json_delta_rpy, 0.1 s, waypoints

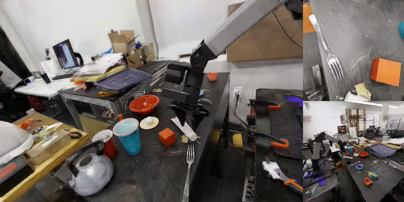R 402 144 74, 17 48 -86, 97 -26 5, 48. Camera 229 544 439, 55 -69 -47, -83 -51 -22

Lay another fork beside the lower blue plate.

{"arm": {"position": {"x": -13.5, "y": 41.9, "z": 9.3}, "rotation": {"roll": 4.9, "pitch": -4.5, "yaw": 13.6}}}
